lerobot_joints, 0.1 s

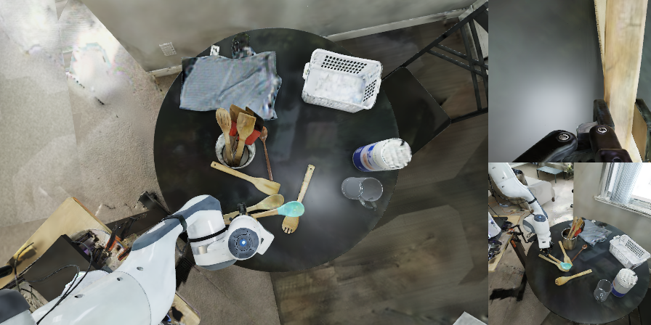R joints -14 34 -8 -122 12 157 6, 518 -224 118, 1 0 -100, 61 79 0, 18. Camera 620 -129 1005, 6 5 -100, 66 -75 0
{"j1.pos": -13.9, "j2.pos": 34.4, "j3.pos": -8.0, "j4.pos": -122.5, "j5.pos": 12.5, "j6.pos": 157.1, "j7.pos": 6.3, "grip.pos": 20}

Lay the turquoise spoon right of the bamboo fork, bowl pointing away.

{"j1.pos": -18.9, "j2.pos": 37.9, "j3.pos": -6.9, "j4.pos": -116.6, "j5.pos": 10.2, "j6.pos": 154.5, "j7.pos": -2.8, "grip.pos": 0}
